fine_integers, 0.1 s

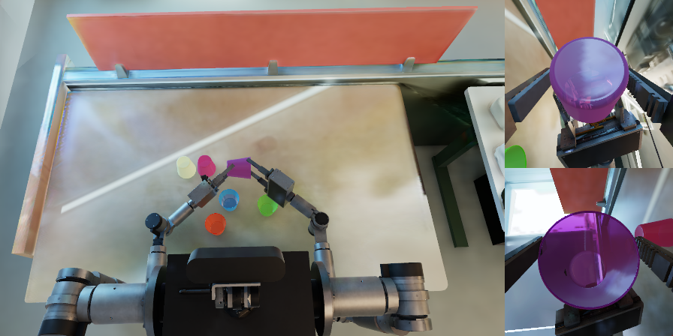R 452 -37 234, 66 75 -6, -8 -1 -100, 79. L 445 31 235, 65 -75 13, -21 0 98, 63. Camera -23 -19 1367, 38 -2 -92, -3 -100 1
45217,-3678,23421,-15341,6290,-5137,7857,44529,3057,23451,14191,4058,7170,6305

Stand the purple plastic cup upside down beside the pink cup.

45226,-3686,23423,-15335,6298,-5135,6799,44543,3048,23458,14200,4052,7163,5196
